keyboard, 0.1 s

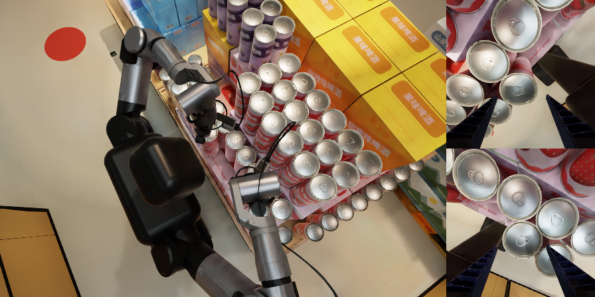R 94 895 101, 9 98 15, 87 0 -50, 88. L -62 893 336, 7 100 -2, -27 0 -96, 90. Camera 1145, 0 96 28, 100 0 0

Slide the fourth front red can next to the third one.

R> f1 x1
